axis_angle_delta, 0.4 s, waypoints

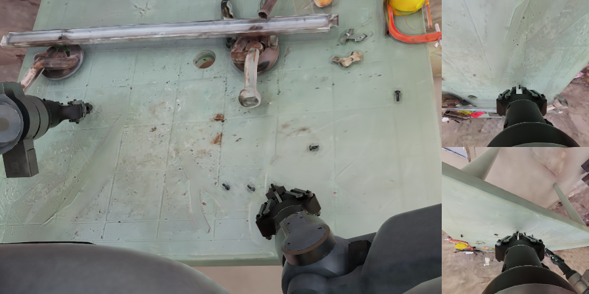R 405 -39 18, 71 32 -62, -43 90 -2, 6. L 602 332 15, 63 -2 -78, 3 100 0, 19. Camera -18 -192 852, 51 24 -83, 7 -97 -24

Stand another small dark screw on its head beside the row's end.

right gripper: 0.1
left position: 0.1 0.3 -0.7; rotation: 0.04 0.00 -1.00 4.3; gripper: 2.0
